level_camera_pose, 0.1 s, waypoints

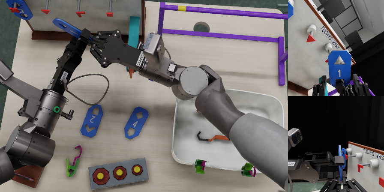R -129 738 354, -92 -19 34, 35 -2 94, 5. L -145 730 352, 35 -1 94, 50 -84 -20, 58. Camera 975, 0 96 28, 100 0 0
R468685339408481534535498594005 L464682338535499594550416480058

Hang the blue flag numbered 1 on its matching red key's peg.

R468685339408481534535498594000 L464682339536499593550416480032
